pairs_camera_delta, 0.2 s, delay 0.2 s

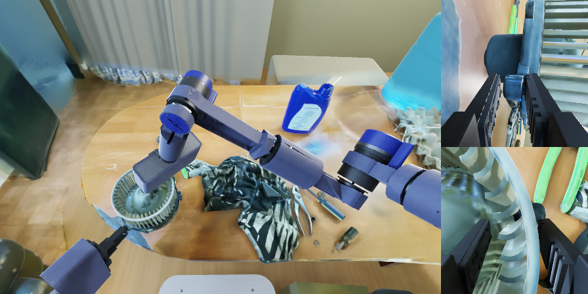R -149 80 565, -29 43 86, 70 -52 50, 31. L -250 219 526, 47 -53 71, 12 -76 -64, 15. Base. Head 0 52. Camera 612, 1 -63 -78

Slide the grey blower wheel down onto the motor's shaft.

R: position x=+4 y=-20 z=-25 rotation rx=+0.2 ry=+0.2 rz=-0.2 grip=+1 | L: position x=+0 y=+0 z=+0 grip=+15 | base forward=+0 left=+0 turn_left=+0.0 | head pan=+0.1 tilt=-0.1
